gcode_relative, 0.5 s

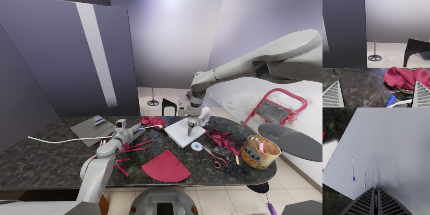R 401 -179 89, 0 -1 -100, 91 -42 0, 2. L 457 243 137, 95 -1 -30, -1 -100 1, 119. Base. Camera -116 25 614, 86 0 -50, 0 -100 0

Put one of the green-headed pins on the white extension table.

T1 G91 G1 X-1.1 Y1.2 Z-2.1 A0.2 B0.1 C0.3 S0.0
